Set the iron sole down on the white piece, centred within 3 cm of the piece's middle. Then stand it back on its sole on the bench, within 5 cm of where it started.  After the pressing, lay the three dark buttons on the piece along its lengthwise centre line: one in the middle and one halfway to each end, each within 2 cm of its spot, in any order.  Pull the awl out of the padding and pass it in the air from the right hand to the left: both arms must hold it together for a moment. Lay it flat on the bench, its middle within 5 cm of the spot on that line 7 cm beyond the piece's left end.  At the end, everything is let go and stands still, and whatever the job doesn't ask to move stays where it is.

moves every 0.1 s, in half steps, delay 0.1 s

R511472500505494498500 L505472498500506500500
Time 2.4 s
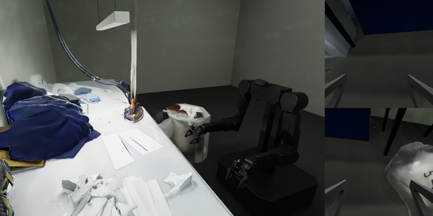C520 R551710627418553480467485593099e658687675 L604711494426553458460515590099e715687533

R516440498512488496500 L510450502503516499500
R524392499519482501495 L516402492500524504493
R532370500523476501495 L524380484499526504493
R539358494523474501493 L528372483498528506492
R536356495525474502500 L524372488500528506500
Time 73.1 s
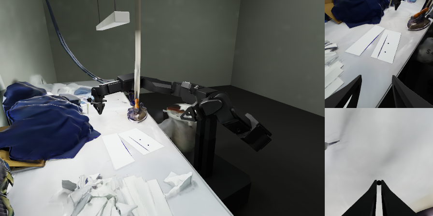C520 R384636588500600501547500588007e445574625 L523584455426551544550500586050e615604458

R570490484499492497494
R583494473498486496494
R584494460498478499494
R582494456498472499494
R576494447498466499494
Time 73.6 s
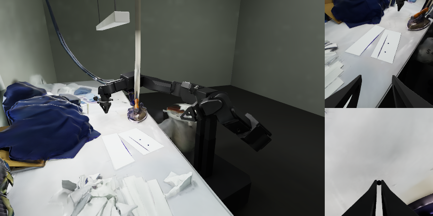C520 R399633584498600501541500591007e446572633 L523584455426551544550500586050e615604458

R569496443498462499494
R563498438500460500494
R560498434499458502494
R562496428501454503494
R564496429501454503494
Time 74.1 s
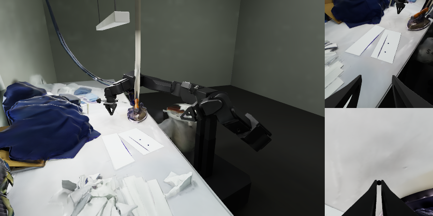C520 R411632571496600499511501599007e446571632 L523584455426551544550500586050e615604458

R561496433501456503494
R559498436501456503494
R559500436501456503494
R561500437499458504494
R563502438499458504494
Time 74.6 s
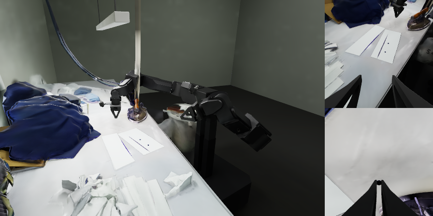C520 R422632557493600497477501597007e447569625 L523584455426551544550500586050e615604458

R563504438501456503494
R564508439501456503494
R563510441499456504494
R564514444499456502494
R565518445499458502494
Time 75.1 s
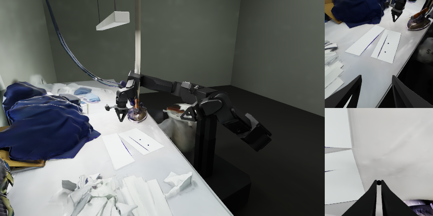C520 R434632542490599493445501583007e448568617 L523584455426551544550500586050e615604458

R567520446499460502494
R571526447500458500494
R570532448500456500494
R569536450501458498494
R565538457501464498494
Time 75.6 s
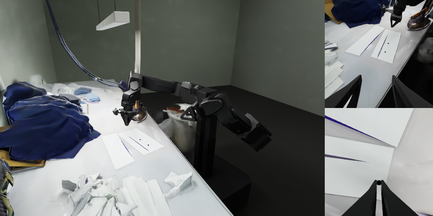C520 R446633529489599487420499560007e449569609 L523584455426551544550500586050e615604458

R557538461501468498494
R541542482501480496494
R525544495502492497494
R519540503503496495494
R518536505503496495494
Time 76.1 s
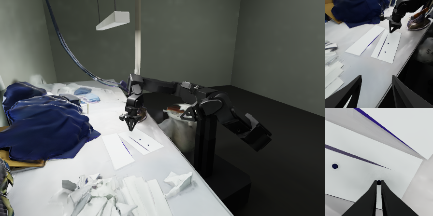C520 R451639523490598484413499550007e449572604 L523584455426551544550500586050e615604458

R518534505502496497494
R517536507502496497494
R518530505503496495494
R517524507505496496494
R516520506505496496516
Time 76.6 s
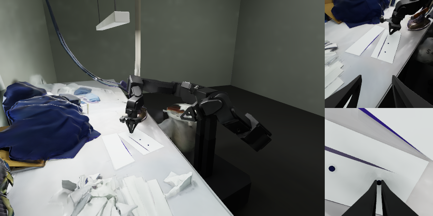C520 R451641523490598483413500549007e449574604 L523584455426551544550500586050e615604458

R514520504502496497516
R514518504502496497513
R514520507505498496500
R513516506
R508510503
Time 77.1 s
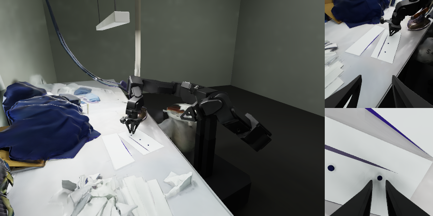C520 R452643523491598484413500549021e448574604 L523584455426551544550500586050e615604458

R507504500
R504486501
R504468501
R499450497
R498436496
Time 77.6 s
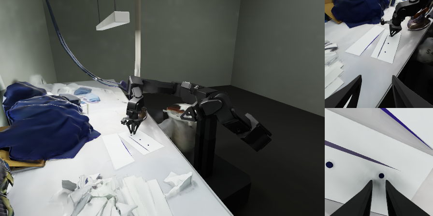C520 R454642525493599487412500548021e449574604 L523584455426551544550500586050e615604458

R496446492495500504500
R496464492493500503500
R496480495
R498482496
R498482496
